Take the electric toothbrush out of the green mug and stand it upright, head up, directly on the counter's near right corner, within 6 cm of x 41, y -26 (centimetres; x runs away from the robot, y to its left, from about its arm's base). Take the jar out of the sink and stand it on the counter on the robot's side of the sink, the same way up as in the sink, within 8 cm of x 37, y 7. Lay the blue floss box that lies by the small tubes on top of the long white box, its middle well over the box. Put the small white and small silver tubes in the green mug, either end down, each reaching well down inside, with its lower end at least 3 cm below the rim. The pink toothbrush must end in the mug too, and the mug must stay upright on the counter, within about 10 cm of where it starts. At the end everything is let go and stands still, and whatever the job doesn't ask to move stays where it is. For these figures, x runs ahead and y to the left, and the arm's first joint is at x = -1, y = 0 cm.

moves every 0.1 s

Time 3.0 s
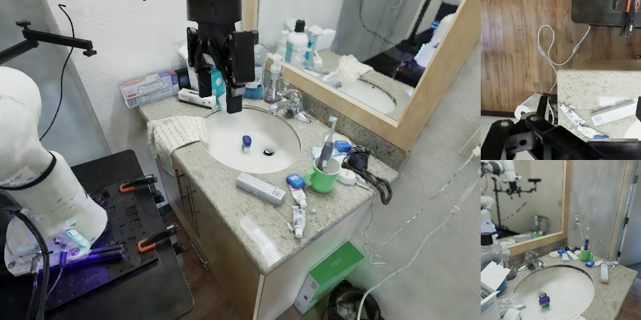C544 R493561338503597475447523582089e375493328

R509508509500504497469
R517516519501507494469
R525524528501510492473
R523523526501509493483
R524524529501512492494
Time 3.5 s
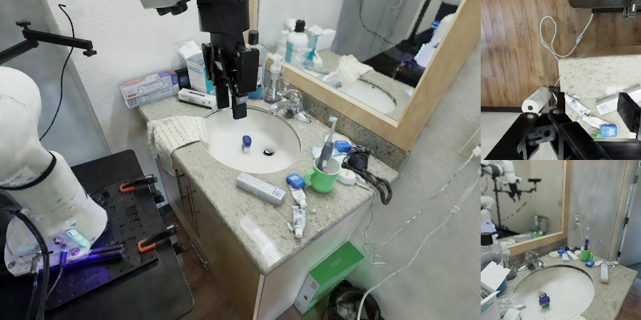C544 R499566343508596475455526585058e378492329

R526524531502514490500
R525523532502515490500
R526525533502517488500
R528525534502518487500
R524521527501516489500
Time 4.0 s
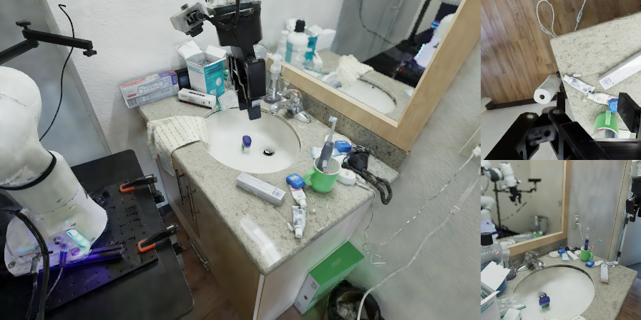C544 R507575355516595475475528593058e384490333

R525521525501517487500
R528521525500519485500
R524516518499515488500
R525518521499516487500
R528518524500518485500
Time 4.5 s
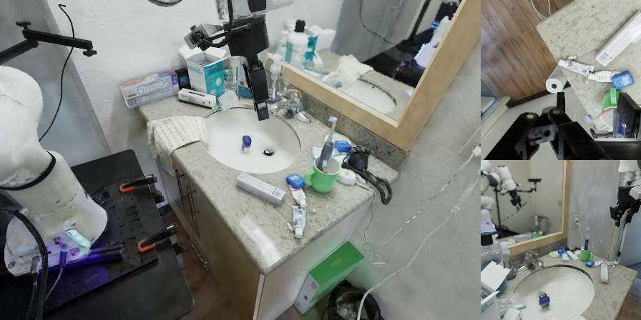C544 R514581365525593472499529596058e391489338

R524514518500514488500
R526516521500515487500
R530517524500518485500
R535518529501521483500
R539520534501522482500
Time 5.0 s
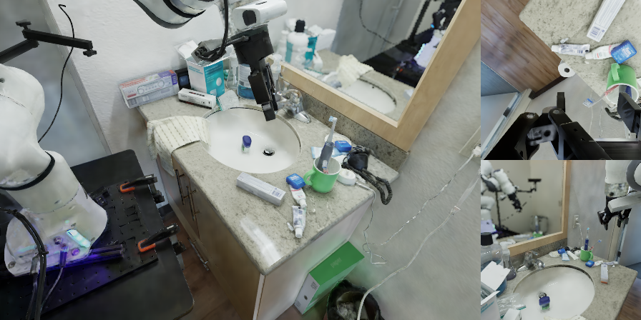C544 R521587373535588466524526593058e399488344

R532515526501516487500
R535516526501515487500
R537515527501517486500
R533511522501514488500
R535515525501515488500
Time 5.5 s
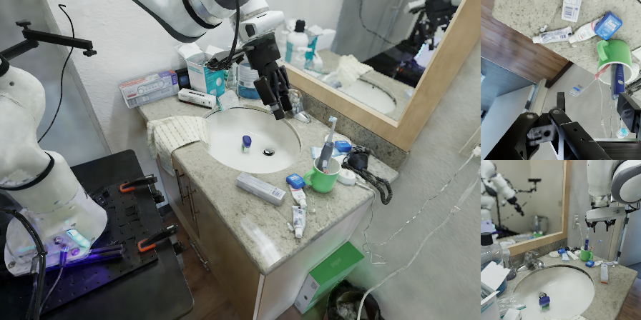C544 R529593382541583461544520588058e411489349

R537516526501517487500
R534513522500515488500
R537517523500515488500
R539519523500515488500
R540520523500515488500
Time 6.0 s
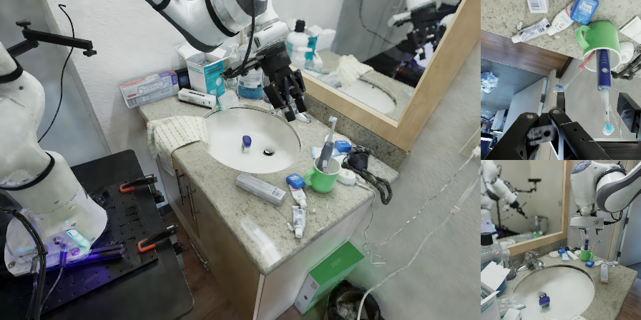C544 R541599389545577455562509578058e426494354

R538521516499513490500
R534521509499511492500
R530518503499509493500
R525514499499507494500
R521510499498505494500
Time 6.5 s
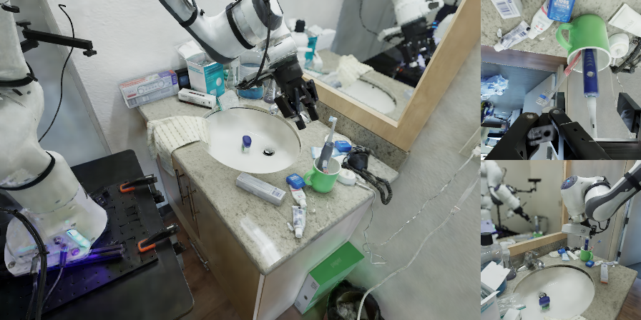C544 R549607391545574451571503570058e437500358

R517506500498504495500
R515504501498504495500
R514504501498504496500
R514504500498503496500
R514504500498503496500
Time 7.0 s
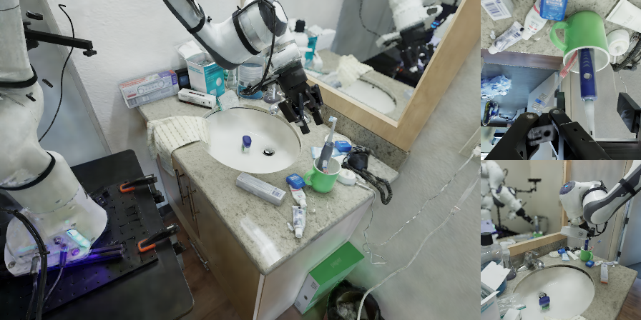C544 R552610390545573449574501567058e441502359

R512503500498503496500
R510501501498502497500
R508499502497501497500
R507497502497501498500
R507497501497501498500
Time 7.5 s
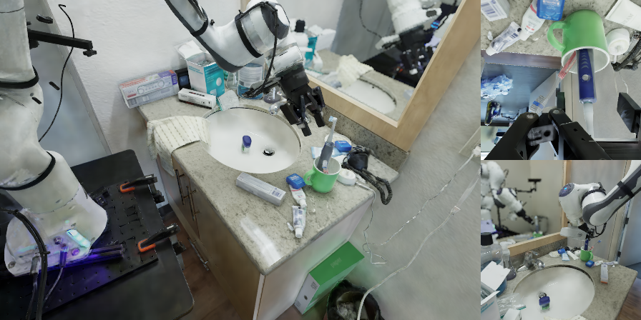C544 R554611390545573448575501566058e442503360

R507497501498501498500
R506498501
R504500501
hold
hold
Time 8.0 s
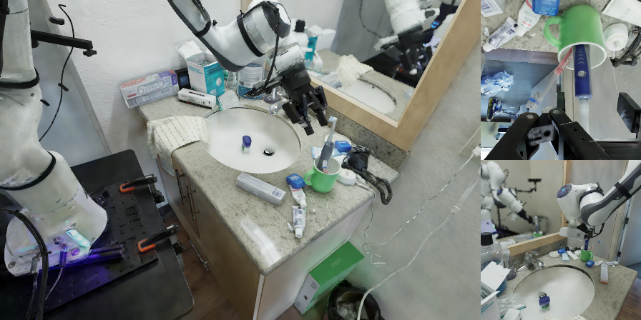C544 R555611390546571447575501566058e443504361

hold
hold
hold
R505509493
R511516487
R514522484
